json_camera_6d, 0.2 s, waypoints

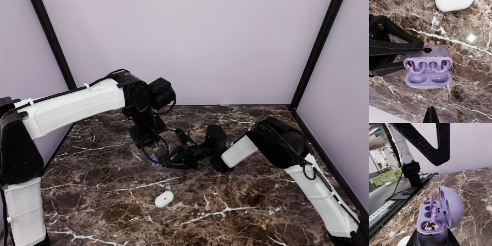R -57 136 705, -91 24 -34, -41 -32 86, 27. L -103 72 665, 6 62 78, -85 44 -28, 0. Camera 651, -1 -77 -64
{"right": {"position": [-0.057, 0.136, 0.705], "rotation": [-0.095, -0.916, -0.390, -0.406, -0.322, 0.855], "gripper": 0.027}, "left": {"position": [-0.103, 0.072, 0.665], "rotation": [0.521, 0.650, -0.554, -0.852, 0.440, -0.284], "gripper": 0.000}}

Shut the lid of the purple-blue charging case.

{"right": {"position": [-0.057, 0.136, 0.705], "rotation": [-0.096, -0.916, -0.389, -0.405, -0.321, 0.856], "gripper": 0.000}, "left": {"position": [-0.096, 0.077, 0.657], "rotation": [0.510, 0.624, -0.592, -0.855, 0.443, -0.269], "gripper": 0.000}}
